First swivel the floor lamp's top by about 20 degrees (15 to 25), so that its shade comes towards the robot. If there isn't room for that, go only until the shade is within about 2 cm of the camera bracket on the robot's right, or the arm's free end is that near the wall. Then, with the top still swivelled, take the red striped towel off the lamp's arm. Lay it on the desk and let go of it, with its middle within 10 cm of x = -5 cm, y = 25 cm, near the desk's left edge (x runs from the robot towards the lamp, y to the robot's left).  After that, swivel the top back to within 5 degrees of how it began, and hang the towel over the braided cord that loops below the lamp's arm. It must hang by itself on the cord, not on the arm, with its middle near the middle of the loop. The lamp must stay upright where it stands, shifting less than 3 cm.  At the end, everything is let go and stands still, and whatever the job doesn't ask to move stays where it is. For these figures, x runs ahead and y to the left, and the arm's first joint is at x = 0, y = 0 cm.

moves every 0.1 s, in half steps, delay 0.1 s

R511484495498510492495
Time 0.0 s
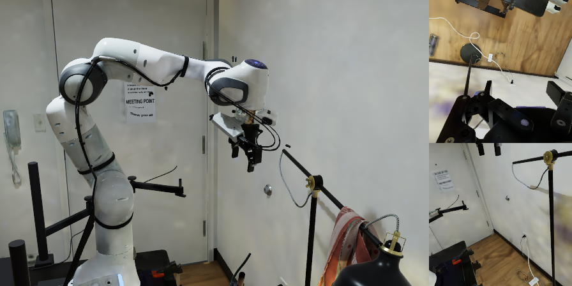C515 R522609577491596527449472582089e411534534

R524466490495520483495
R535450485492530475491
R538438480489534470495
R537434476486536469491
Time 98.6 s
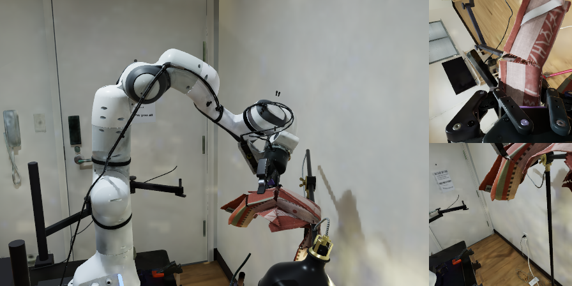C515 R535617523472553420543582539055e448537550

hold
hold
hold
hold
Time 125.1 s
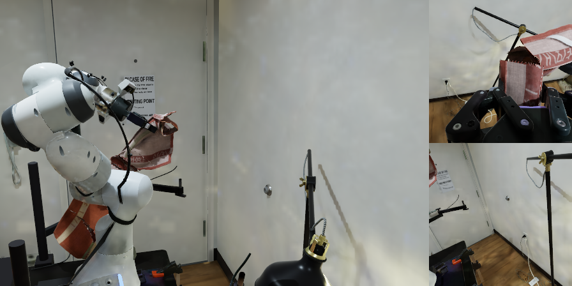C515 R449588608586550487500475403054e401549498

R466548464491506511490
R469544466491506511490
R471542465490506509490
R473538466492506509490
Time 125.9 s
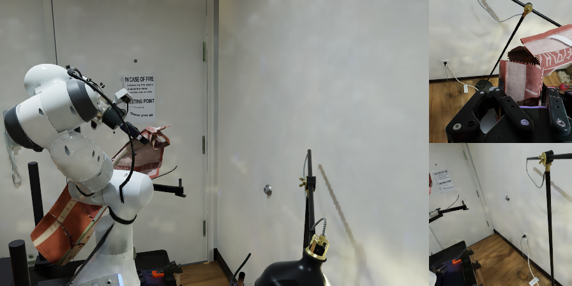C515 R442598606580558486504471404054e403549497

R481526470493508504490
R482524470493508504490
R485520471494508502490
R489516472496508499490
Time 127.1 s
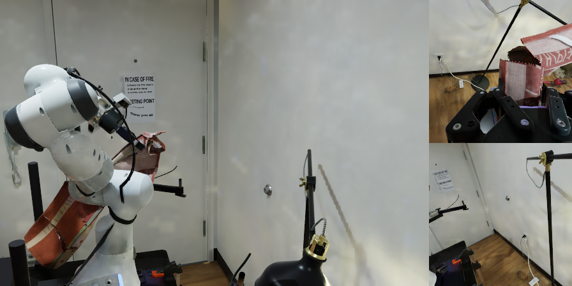C515 R439602603578560481502468405054e403549497

hold
hold
hold
hold
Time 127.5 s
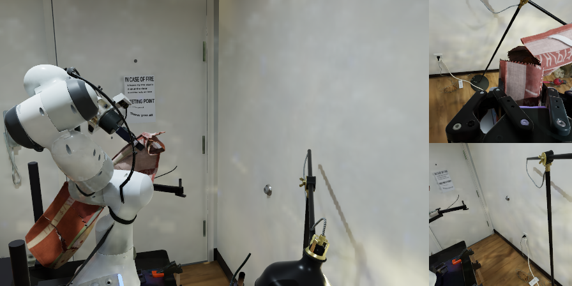C515 R439602602578560481501468405054e403549497

hold
hold
hold
hold
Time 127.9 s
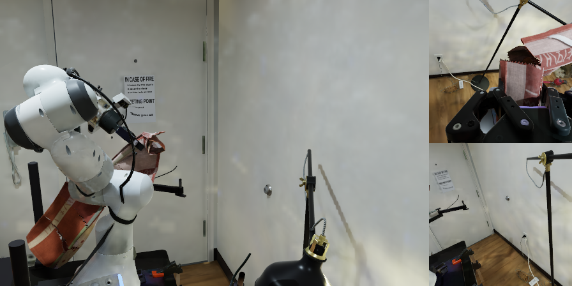C515 R439602602578560481501469405054e403549497

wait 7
R499530502
R499558502502498501490
R500584506
R500598508508498500490
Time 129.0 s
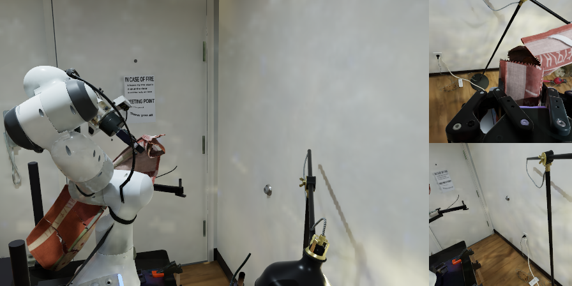C515 R439606602577561481502468405054e403549497

R510600518512500505490
R517600528518500511490
R516572526516502510490
R525568534517502516490
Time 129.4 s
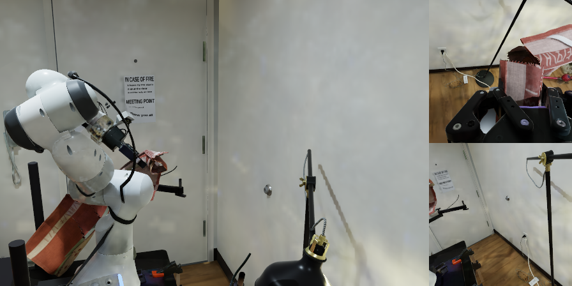C515 R440619603575564485504472404054e404549497

R532568544520502519490
R531556541520502517490
R538560543520504519490
R542564548521504521490
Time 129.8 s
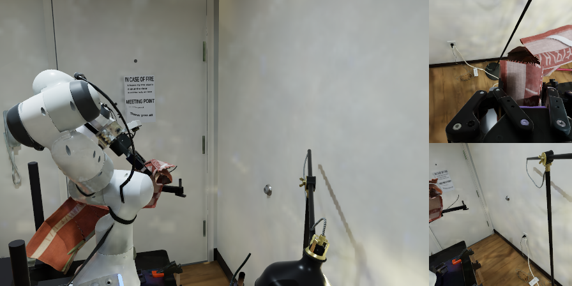C515 R443628608569572491507481402055e405548497

R538554541518504518490
R543560543518504518490
R546564549520502519490
R543554543517502514490
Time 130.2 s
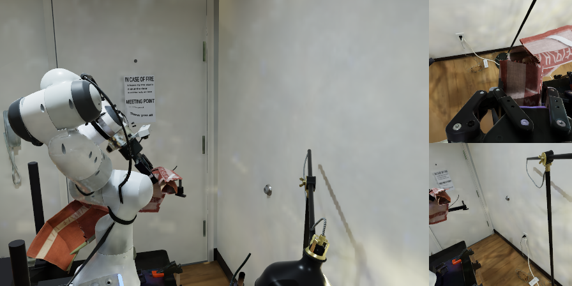C515 R448636614559581497508491401055e405547500

R543562543520502517490
R537570547523502522490e521466554
R530558537518502518490e522470545
R500560519508510514490
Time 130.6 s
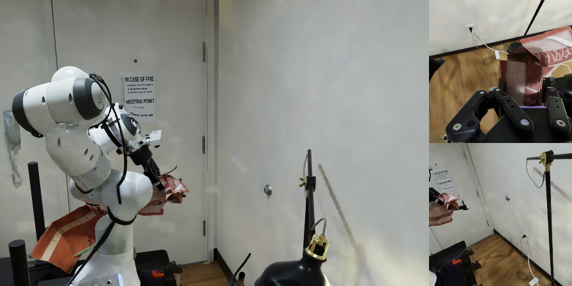C515 R452644620550587506508503400055e405544504

R467560510502518512490
R463548509500516508490
R442548503497518509490
R426546497495520512490
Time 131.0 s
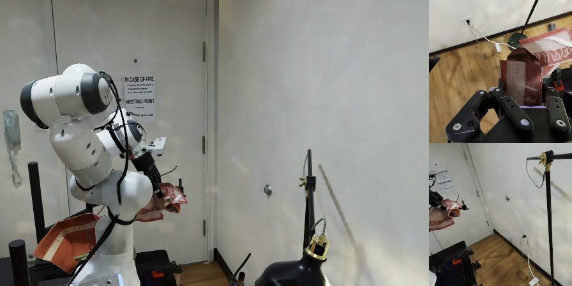C515 R450651620544590504501504400055e408541509

R433536500497518509490
R427536495494520508490
R422538490492522509490
R433532491492520507490
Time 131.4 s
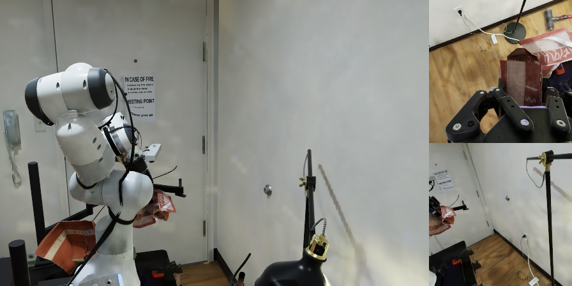C515 R441657619539592501494503400055e410539513

R428534491490520507490
R423536488490522509490
R432530489490520507490
R427534487490520507490
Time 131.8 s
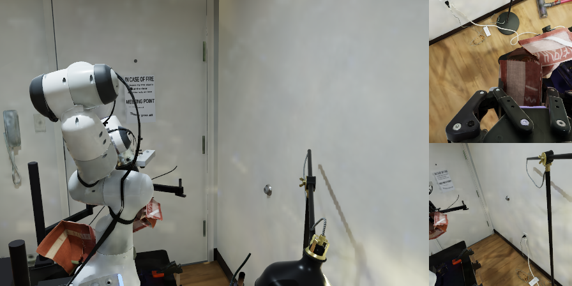C515 R431662617534594495485500401055e412537517

R420536485488522510490
R431532487490520507490
R429540486490522507490
R426546485488524510490
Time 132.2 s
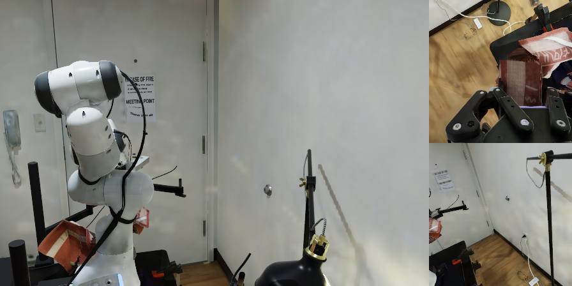C515 R421667615528596490477497403055e413535523

R436542488490520507490
R450548494487514512490
R462554499486508517490
R471544502490506514490
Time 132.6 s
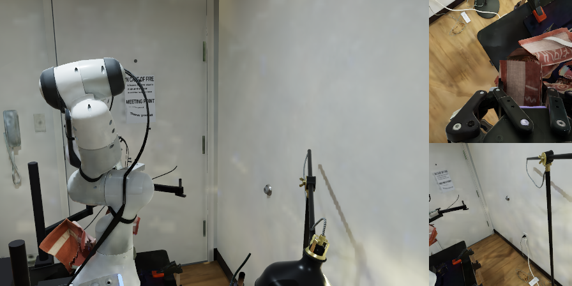C515 R414672612522596483470490405055e414534529

R483546505488502516490
R490546509490500516490
R493546511490500516490
R495536510491500513490
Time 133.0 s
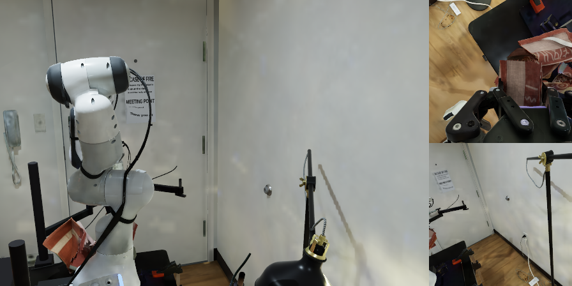C515 R412677611515596478469484406055e415533537

R495532512493500511490
R498530513495500510490
R500530513495498510490
R501532510495498510490
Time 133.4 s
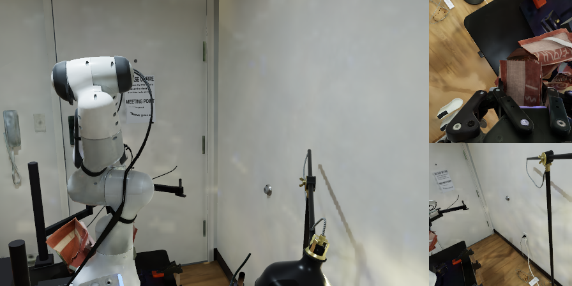C515 R412681611511596475470479407055e416532543

R501532510493500511490
R499532511495500510490
R499526511496500507490
R499520511497500505490
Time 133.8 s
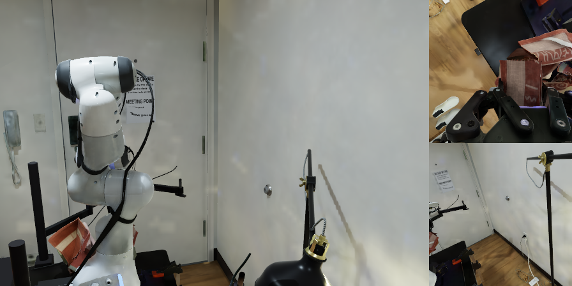C515 R412683611508596473472476407055e417533547

R497516511
R497512511
R499512511
R499512511
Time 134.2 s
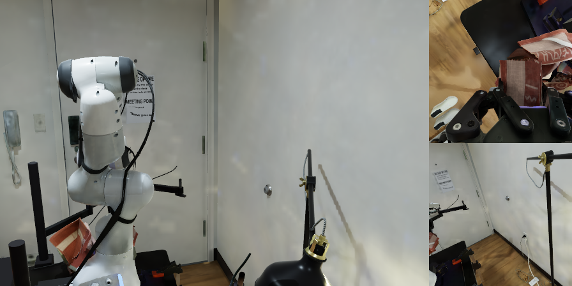C515 R412684611507596472472475407055e418533549

R499510509
R498508507
R499506504
R499504502
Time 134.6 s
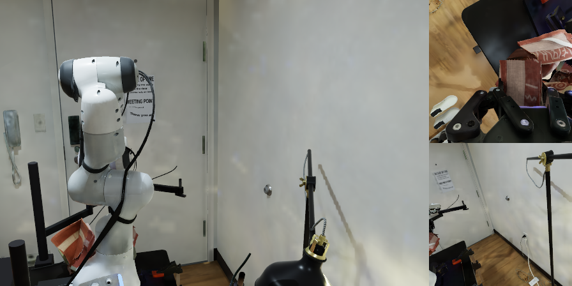C515 R412685612506596472472474407055e418533551

hold
hold
hold
hold
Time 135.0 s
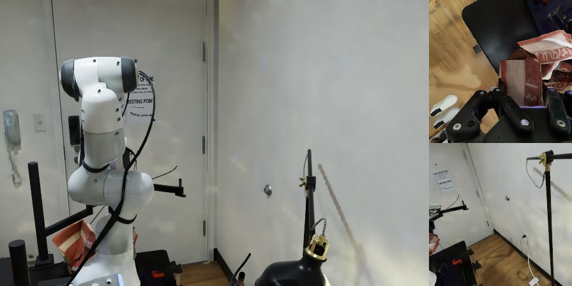C515 R412686612505596472472474407055e418533552

hold
hold
hold
hold
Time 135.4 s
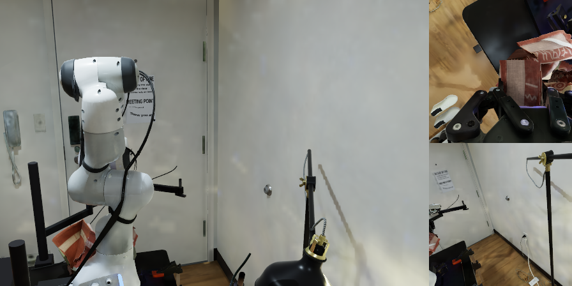C515 R412686612505596472472474407055e418533552

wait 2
R501498498500500500514
R501498498500500500513
R501498498500500500513
R501498498500500500506
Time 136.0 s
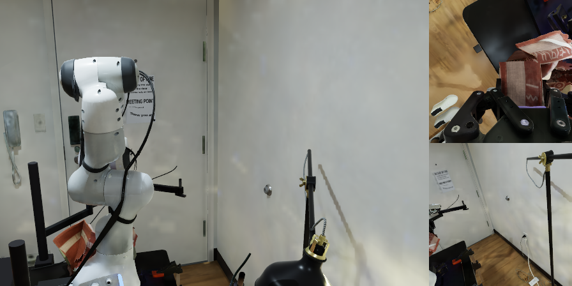C515 R412686613505596472472475407064e418533552

R501498498
R501498498
R501498498
R501498498
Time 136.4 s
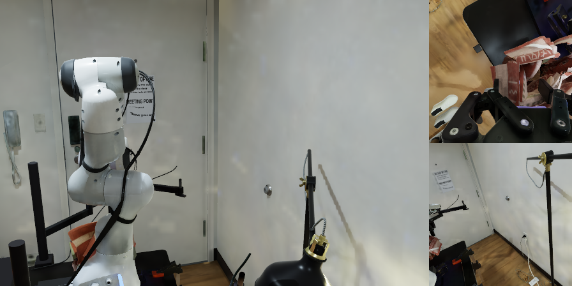C515 R412686613505596472472475407067e418533552

R501498498
R501498498
R501498498
R499492498500500500506
R500486500500500500506
R499478502500500500511
R499472502498500501506
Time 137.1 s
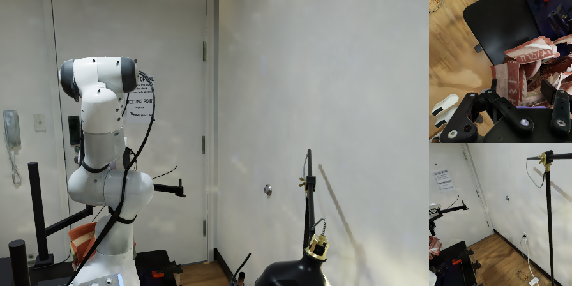C515 R412685613505596473472475407074e418533551

R497458505498500501505
R497446509
R494436514
R493430517
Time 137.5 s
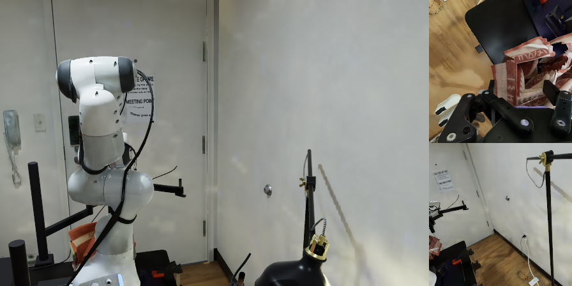C515 R412681614505596473470476408080e417533547

R491424519496496501500
R490418522496494501500
R487402527495494504500
R487388531495494504500
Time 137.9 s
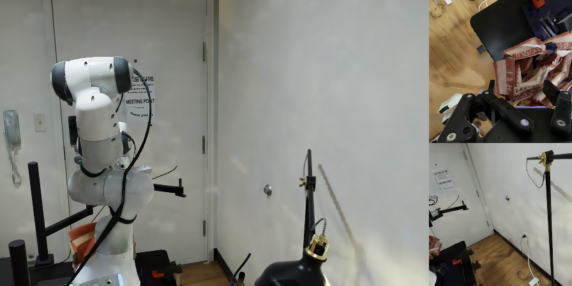C515 R412671616506596474470477408080e416533539

R485376534495494504500
R486372536497494503500
R487406525497494505500
R490444516497494505500
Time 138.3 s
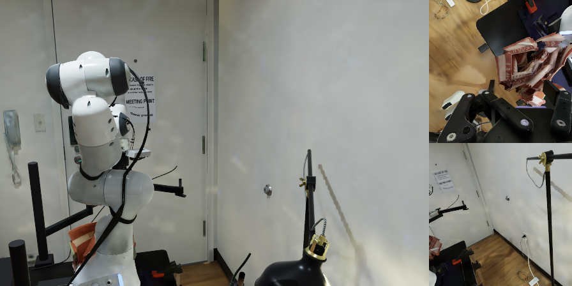C515 R411655621507596474470477408080e416533532

R493476504495496504500
R494490500493496504500
R494494500493496504500
R494494502493496504500
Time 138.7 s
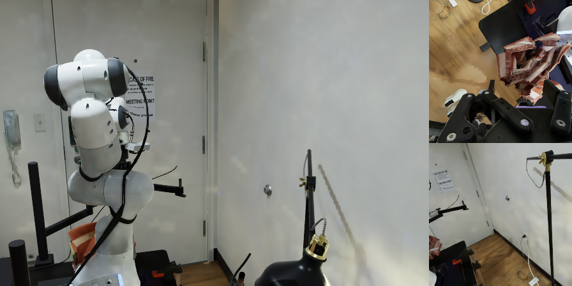C515 R411650622507596474470477407080e416534530

R495494504495496504500
R495498506
R495502506
R497504503
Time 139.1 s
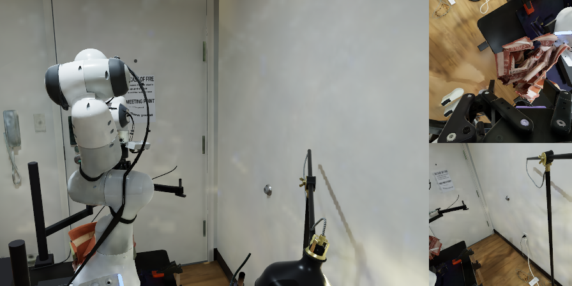C515 R410649622506596473472475407080e416533531

hold
hold
hold
hold
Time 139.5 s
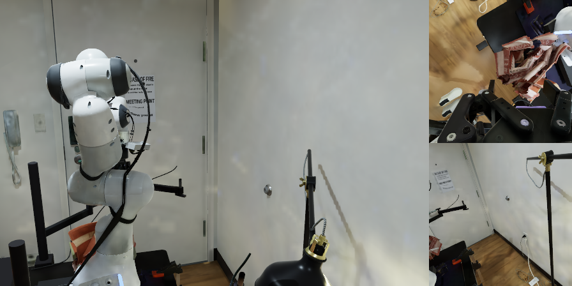C515 R410650623505596472472474407080e416533532

hold
R530488495
R556478491
R576470487
R584468487
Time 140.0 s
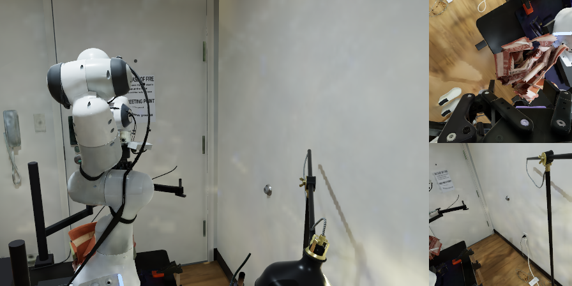C515 R412649622503596471472473408080e417533532

R581470486503498495500
R561478488502498493500
R553482488502498493500
R549484489501498491500
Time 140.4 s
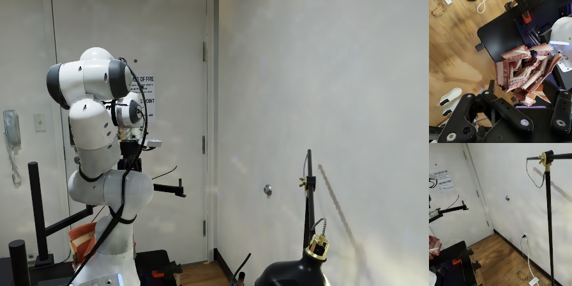C515 R420645621502596471472472408080e417534529

R549486489501498491500
R547486490501498491500
R545488490502498493500
R543488491502498493500
